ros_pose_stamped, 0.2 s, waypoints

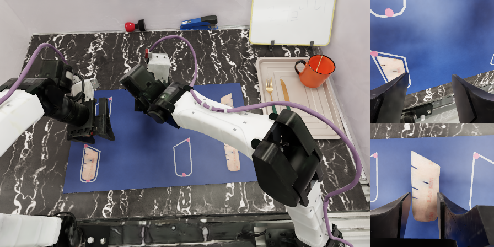R 380 116 90, 70 23 -67, 10 -97 -22, 38. L 265 246 85, 19 -29 -94, 4 -95 30, 60. Camera 2 -1 702, 44 2 -90, 2 -100 -1
right_pose: {position: {x: 0.3798, y: 0.1161, z: 0.0896}, orientation: {x: -0.915, y: -0.004, z: -0.385, w: 0.121}}
right_gripper: {position: 0.0381}
left_pose: {position: {x: 0.2647, y: 0.2458, z: 0.0850}, orientation: {x: 0.984, y: 0.035, z: 0.091, w: 0.151}}
left_gripper: {position: 0.0600}

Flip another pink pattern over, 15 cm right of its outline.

right_pose: {position: {x: 0.3806, y: 0.1285, z: 0.0533}, orientation: {x: -0.923, y: -0.023, z: -0.383, w: 0.033}}
right_gripper: {position: 0.0333}
left_pose: {position: {x: 0.2365, y: 0.2895, z: 0.0677}, orientation: {x: 0.995, y: 0.033, z: 0.077, w: 0.046}}
